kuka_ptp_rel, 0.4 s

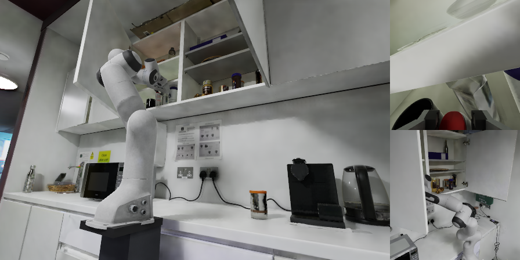R joints -43 -32 60 -91 36 141 63, 482 385 803, 83 40 -40, 23 -88 -41, 31. Camera -517 -570 158, 82 51 25, 52 -85 3

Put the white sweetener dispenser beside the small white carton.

PTP_REL {A1 -0.28, A2 0.24, A3 0.30, A4 0.37, A5 -0.25, A6 -0.32, A7 0.27}
GRIP(28.8)
